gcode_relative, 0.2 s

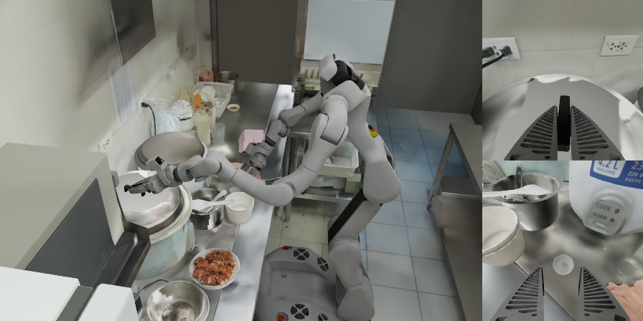R 394 -172 76, 53 37 -76, 58 -81 1, 69. L 769 281 332, 86 -14 -50, -17 -99 0, 23. Camera 134 1563 1402, 12 -82 -56, -99 -15 0

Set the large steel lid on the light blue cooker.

T1 G91 G1 X6.2 Y3.5 Z-9.2 A0.0 B0.0 C0.0 S69.2
T2 G91 G1 X0.0 Y-0.1 Z-0.3 A0.0 B0.3 C0.0 S54.1
